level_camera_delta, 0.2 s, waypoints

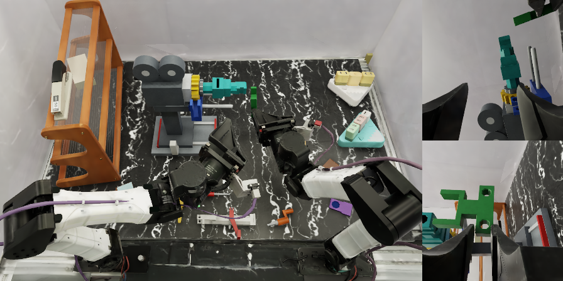R 108 752 541, -17 7 98, 10 99 -6, 20. L 13 646 418, 60 4 80, -21 97 11, 58. Camera 921, -3 85 52, 100 4 0

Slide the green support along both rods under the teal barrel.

R495474498506495509480 L500500500500500500501
